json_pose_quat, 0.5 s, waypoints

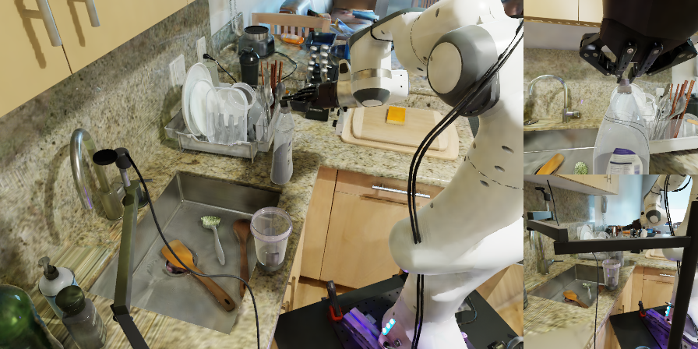R 610 97 439, 61 72 -32, 76 -65 0, 19. Camera -304 493 961, 73 -26 -63, -33 -94 0
{"arm": {"position": [0.610, 0.097, 0.439], "rotation": [0.245, -0.736, -0.342, -0.530], "gripper": 0.019}}

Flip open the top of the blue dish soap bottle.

{"arm": {"position": [0.611, 0.103, 0.439], "rotation": [0.165, -0.836, -0.386, -0.353], "gripper": 0.000}}
